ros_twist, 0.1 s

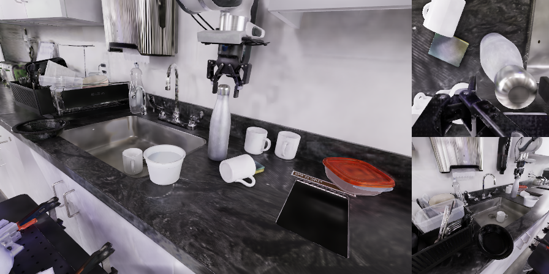R 620 -169 374, -1 0 -100, 1 100 0, 75. Camera 31 -470 490, 79 48 -38, 55 -83 8

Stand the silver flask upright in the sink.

twist: {linear: {x: 0.000, y: 0.000, z: 0.000}, angular: {x: -0.02, y: 0.03, z: -0.02}}
gripper: {position: 0.035}
